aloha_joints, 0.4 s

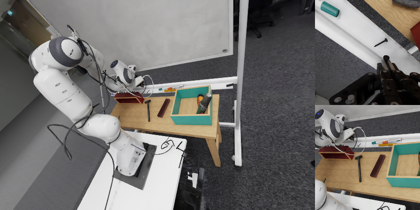R joints 0 8 9 -148 -17 177 -12, 519 111 94, 34 6 -94, -59 79 -17, 3. Camera -149 -564 700, 51 51 -69, 30 -86 -41
[0.001, 0.147, 0.163, -2.579, -0.300, 3.098, -0.213, 0.03]

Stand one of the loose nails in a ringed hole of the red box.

[0.294, 0.132, 0.152, -2.355, -0.641, 2.605, -0.027, 0.00]
